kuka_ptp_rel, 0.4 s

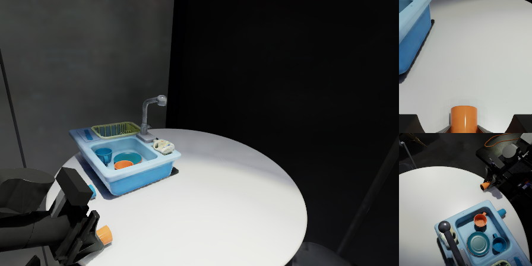R joints -4 91 26 34 5 5, 367 -38 20, 84 -15 -52, -19 -98 -2, 34. Camera 193 -361 431, 82 44 -36, 52 -85 13

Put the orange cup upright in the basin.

PTP_REL {A1 -0.07, A2 0.07, A3 0.22, A4 -0.59, A5 -0.14, A6 -0.06}
GRIP(60.3)
